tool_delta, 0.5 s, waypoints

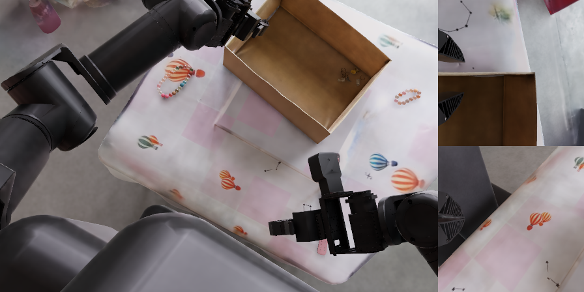R 118 846 -30, -52 85 -8, 84 53 12, 0. L 84 873 455, 38 82 43, 75 0 -66, 38. Camera 981, 0 99 17, 100 0 0

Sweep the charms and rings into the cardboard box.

R500500500 L513503438500500500501
